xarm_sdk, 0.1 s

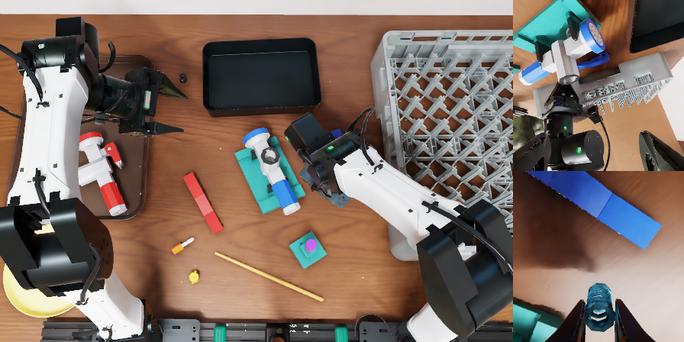R 300 -107 61, 19 -16 -97, -65 -76 0, 17. L 373 180 233, 13 -72 -68, 96 -8 26, 54. Camera 29 38 898, 34 1 -94, 1 -100 0
right.set_servo_cartesian([299.5, -107.4, 60.6, 179.9, -14.3, -40.9])
right.set_gripper_position(159)
left.set_servo_cartesian([372.6, 180.5, 232.5, 159.2, 42.9, 70.9])
left.set_gripper_position(503)

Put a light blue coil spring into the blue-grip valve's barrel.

right.set_servo_cartesian([310.1, -88.1, 113.7, 183.4, -15.3, -39.5])
right.set_gripper_position(98)
left.set_servo_cartesian([368.1, 219.4, 211.9, 156.9, 35.7, 67.4])
left.set_gripper_position(510)
